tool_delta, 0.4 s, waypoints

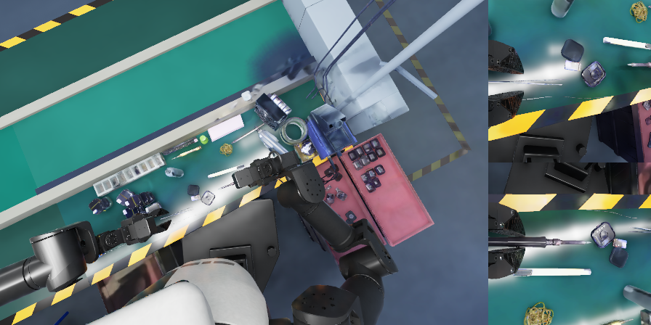R 2 849 16, -39 91 -15, -35 0 93, 15. L -289 837 -127, 40 91 13, 33 -1 -94, 23. Camera 902, -1 100 9, 100 1 0

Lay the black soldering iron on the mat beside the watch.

R516503509501501497485 L500500500500500500501
